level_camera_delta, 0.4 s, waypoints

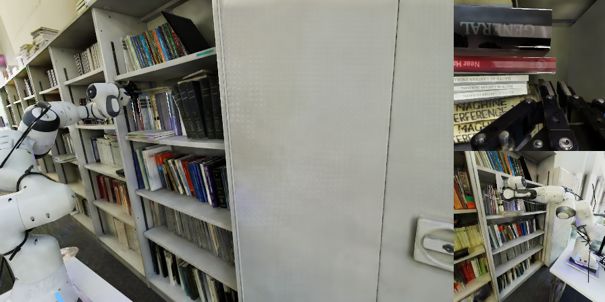R -540 -97 1448, 35 0 94, -1 -100 0, 11. Camera 621, -2 22 97, 100 9 0

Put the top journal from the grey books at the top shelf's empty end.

R498501502500500500492
